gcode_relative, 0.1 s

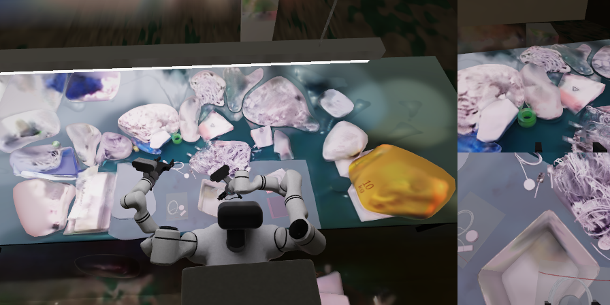R 276 33 125, 16 22 -96, 64 -77 -7, 51. L 431 318 220, 79 -24 -56, -28 -96 1, 64. Camera -142 33 1376, 46 -2 -89, -5 -100 0

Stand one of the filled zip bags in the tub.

T1 G91 G1 X-0.8 Y15.0 Z3.8 A1.3 B-2.4 C7.0 S48.7
